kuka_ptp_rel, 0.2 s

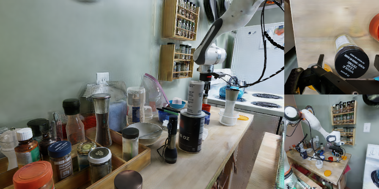R joints -4 22 -25 -122 15 141 -41, 497 -282 80, -1 0 -100, -1 100 0, 87. Camera 110 721 313, 68 -70 -22, -72 -70 2

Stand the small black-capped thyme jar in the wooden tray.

PTP_REL {A1 -0.03, A2 -0.10, A3 0.07, A4 -0.24, A5 0.14, A6 0.33, A7 -0.10}
GRIP(47.6)
